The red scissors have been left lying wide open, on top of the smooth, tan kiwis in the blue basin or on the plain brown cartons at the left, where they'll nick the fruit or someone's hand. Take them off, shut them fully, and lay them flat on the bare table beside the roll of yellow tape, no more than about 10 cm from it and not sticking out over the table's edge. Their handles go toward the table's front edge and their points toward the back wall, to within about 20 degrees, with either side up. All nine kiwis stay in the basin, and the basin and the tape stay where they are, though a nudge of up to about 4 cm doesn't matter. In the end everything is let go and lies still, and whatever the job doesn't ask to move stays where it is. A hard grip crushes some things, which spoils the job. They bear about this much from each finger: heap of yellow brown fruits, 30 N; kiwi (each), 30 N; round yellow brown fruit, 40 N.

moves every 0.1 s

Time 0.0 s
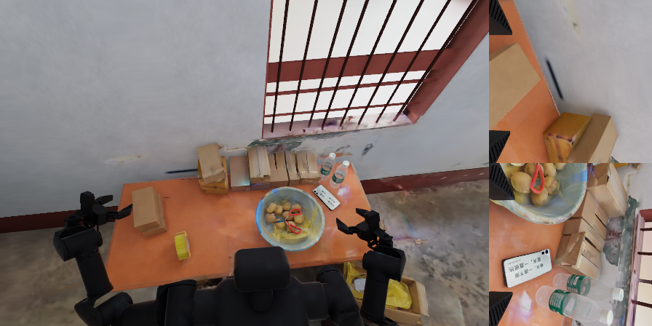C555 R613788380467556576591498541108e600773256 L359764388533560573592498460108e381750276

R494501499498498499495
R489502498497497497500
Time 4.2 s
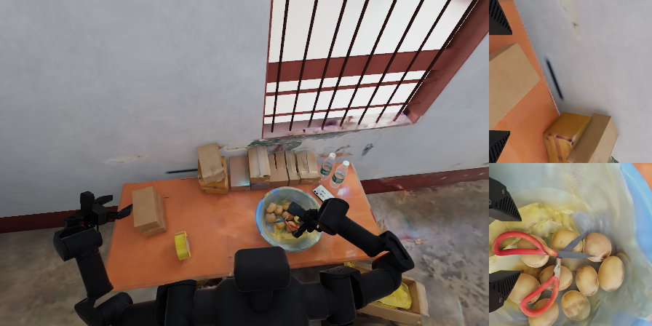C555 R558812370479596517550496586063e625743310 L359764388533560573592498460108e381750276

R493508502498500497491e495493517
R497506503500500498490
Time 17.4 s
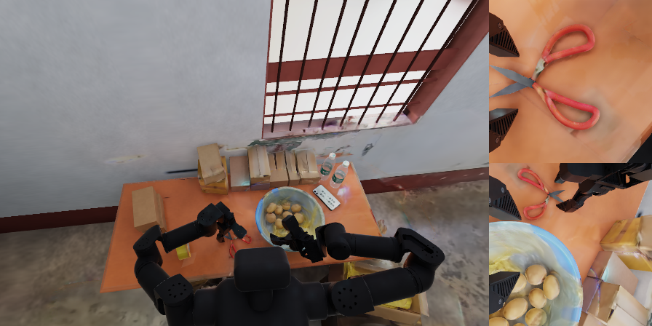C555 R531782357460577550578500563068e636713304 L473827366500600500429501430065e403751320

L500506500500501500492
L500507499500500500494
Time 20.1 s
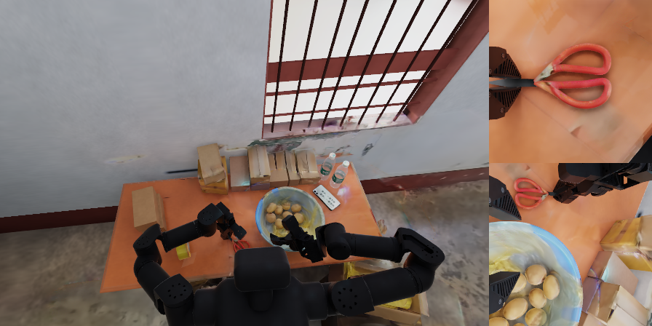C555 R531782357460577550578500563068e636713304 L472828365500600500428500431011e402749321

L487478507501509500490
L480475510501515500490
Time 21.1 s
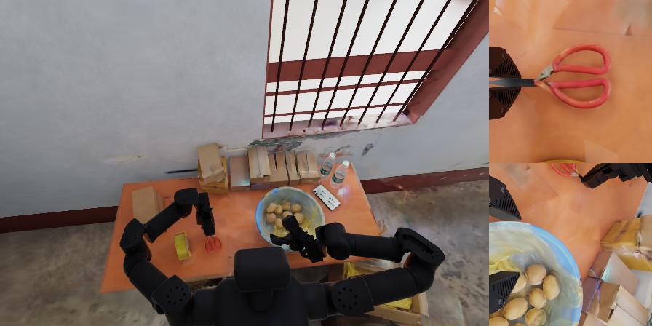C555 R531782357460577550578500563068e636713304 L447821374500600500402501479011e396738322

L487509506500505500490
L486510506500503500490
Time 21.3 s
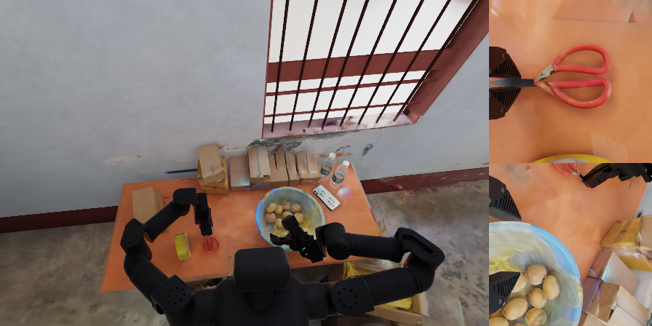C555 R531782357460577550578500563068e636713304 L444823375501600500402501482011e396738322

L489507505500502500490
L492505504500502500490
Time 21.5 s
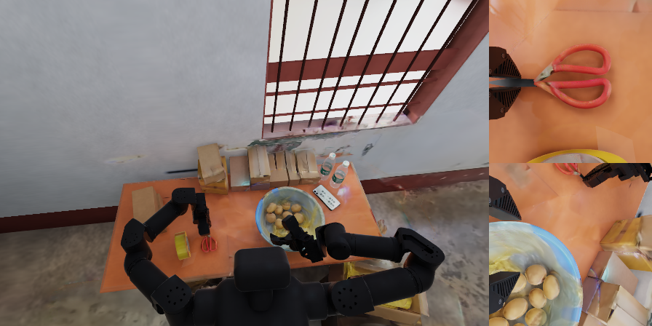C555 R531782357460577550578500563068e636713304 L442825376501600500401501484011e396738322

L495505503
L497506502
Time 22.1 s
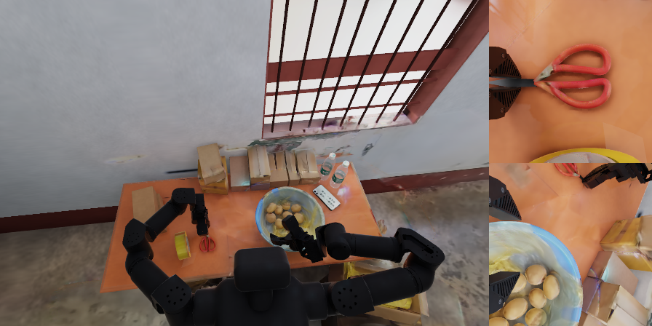C555 R531782357460577550578500563068e636713304 L440828377501600500401501484011e397739323

L499502500
hold
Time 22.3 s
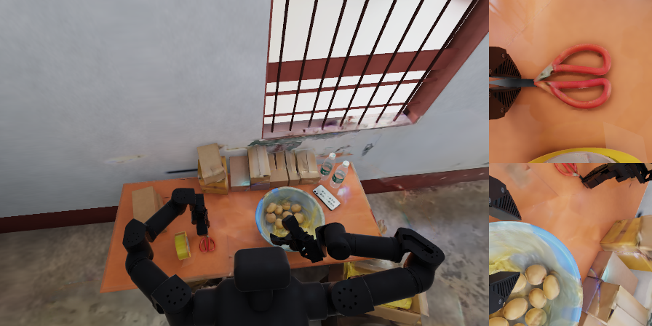C555 R531782357460577550578500563068e636713304 L440829377501600500401501484011e397739323

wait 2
L501500500500500500515
L501500500500500500515
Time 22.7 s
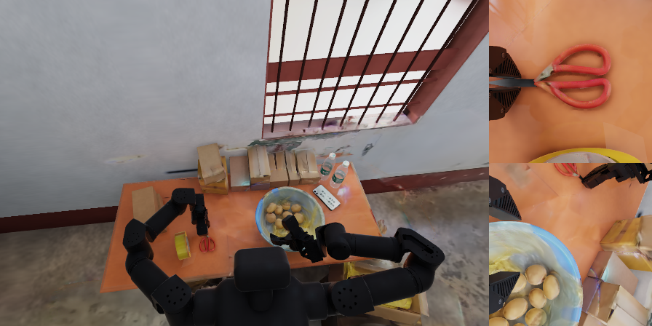C555 R531782357460577550578500563068e636713304 L440829377501600500401501484016e397739323

L500496500500500500519
L500492500500500500511
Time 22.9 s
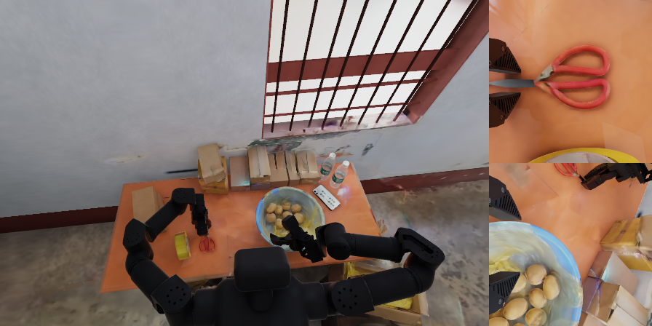C555 R531782357460577550578500563068e636713304 L441828376501600500401501484027e397738323

L500482501500500500509
L500474501501500500505
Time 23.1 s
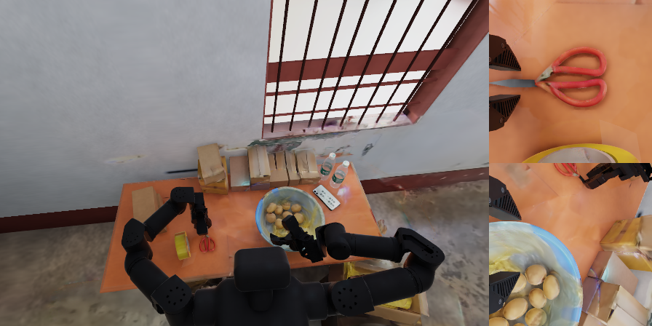C555 R531782357460577550578500563068e636713304 L441824376501600499401500484032e396737323

L500462502502500500512
L501453502502500499510
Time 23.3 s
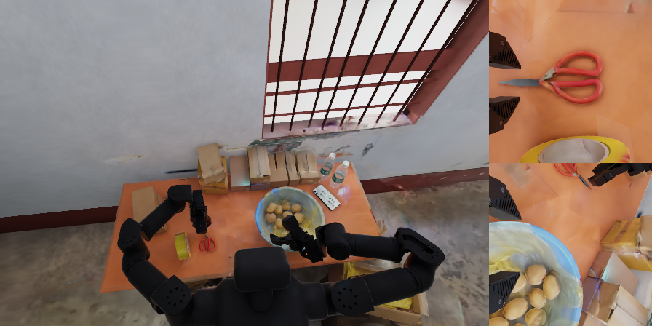C555 R531782357460577550578500563068e636713304 L441816376501600500401501484038e394734321

L504449504508500496533
L506449504513500494529
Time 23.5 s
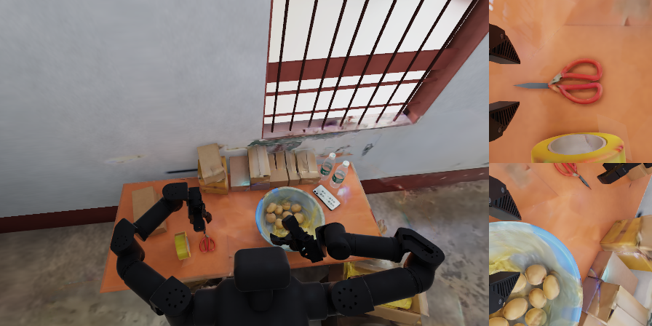C555 R531782357460577550578500563068e636713304 L441806377504600506401505484055e390731318

L506458502512501495536
L507467502510501496523
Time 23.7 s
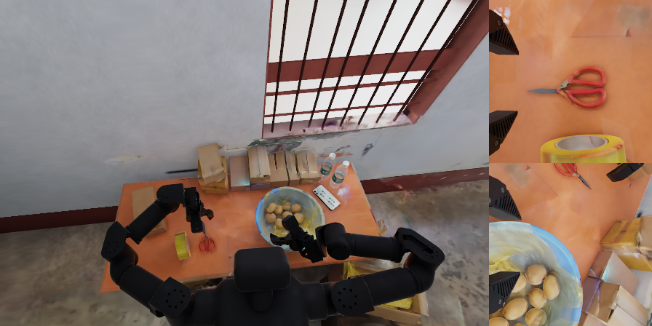C555 R531782357460577550578500563068e636713304 L443798377507599514402509485075e387728315

L504483501505500497514e494500491
L501493500502500499505e498504497
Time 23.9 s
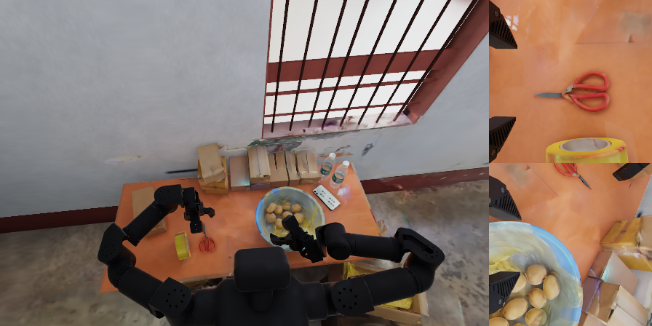C555 R531782357460577550578500563068e636713304 L443795378509598518402512486084e386728313

hold
hold
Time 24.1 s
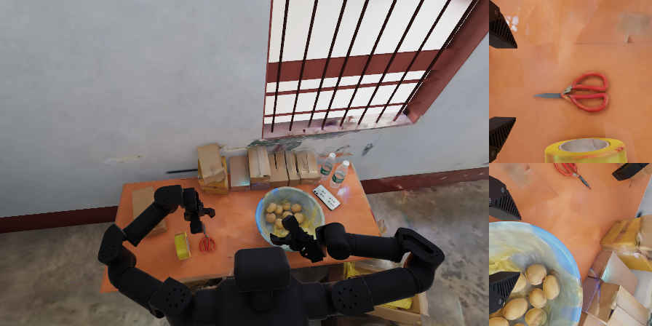C555 R531782357460577550578500563068e636713304 L443795377509598518402512486084e386729313

hold
hold
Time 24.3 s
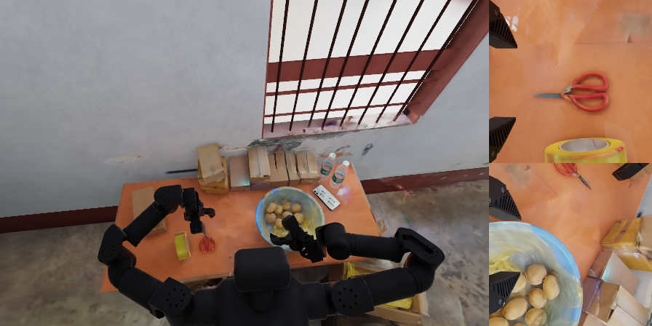C555 R531782357460577550578500563068e636713304 L443795377509598518402512486084e386729313

hold
hold
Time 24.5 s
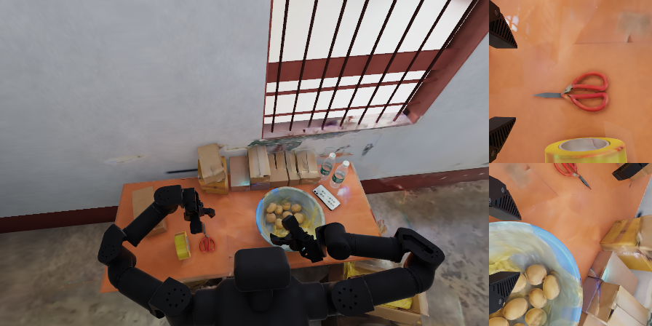C555 R531782357460577550578500563068e636713304 L443795377509598518402511486084e386729313

hold
hold
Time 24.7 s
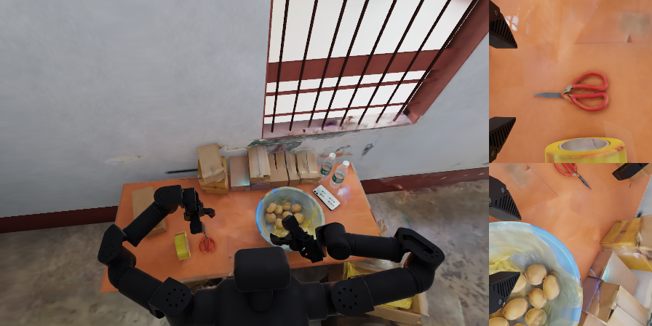C555 R531782357460577550578500563068e636713304 L443795377509598518402511486084e385729313

hold
hold
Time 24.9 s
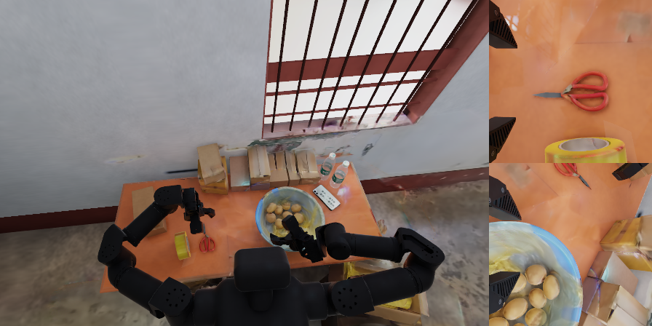C555 R531782357460577550578500563068e636713304 L443795377509598518402511486084e385729313

hold
hold
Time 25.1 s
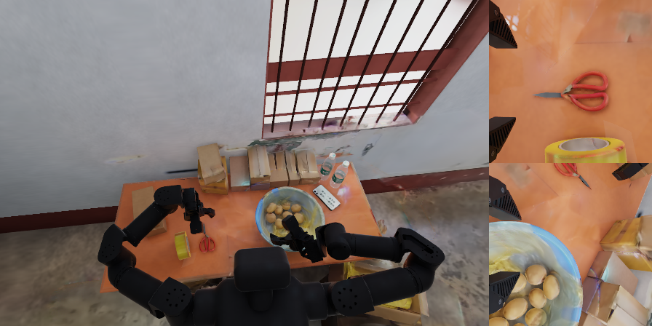C555 R531782357460577550578500563068e636713304 L443795377509598518402511486084e385729313

hold
hold
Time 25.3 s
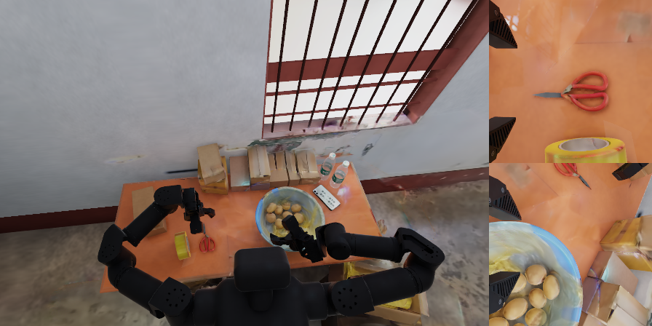C555 R531782357460577550578500563068e636713304 L443795377509598518402511486084e385729313

done
